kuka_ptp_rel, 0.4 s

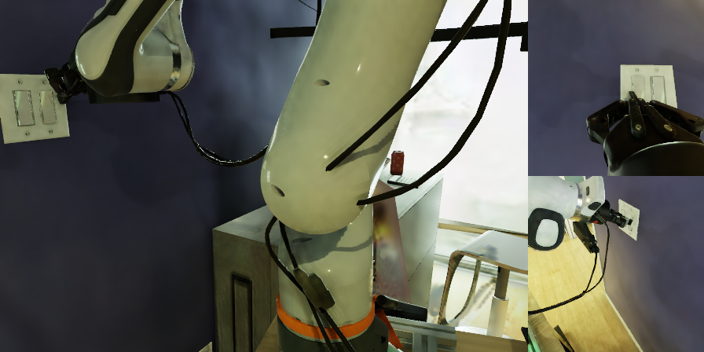R joints 7 -21 -28 -151 -12 193 0, 567 -183 433, 84 -18 -51, 22 98 1, 0. Camera -85 423 460, 34 -91 -23, -94 -35 0

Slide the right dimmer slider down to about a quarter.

PTP_REL {A1 1.14, A2 0.96, A3 -0.71, A4 1.09, A5 0.37, A6 -0.08, A7 -0.06}
